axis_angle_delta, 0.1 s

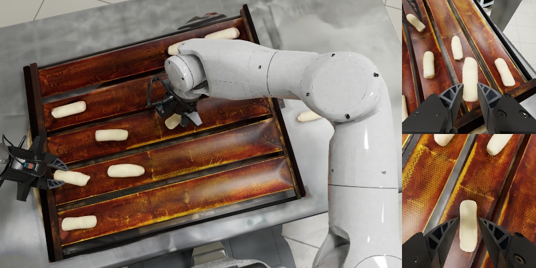R 432 -16 57, -9 22 -97, 92 39 0, 38. L 333 306 107, -20 -46 -87, -91 41 0, 30. Camera 153 -6 940, 24 -6 -97, -24 -97 0

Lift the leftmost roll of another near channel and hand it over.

right position: 0.1 -0.1 0.0; rotation: 0.58 -0.81 0.12 0.1; gripper: 3.2
left position: 0.0 0.0 0.0; gripper: 2.8
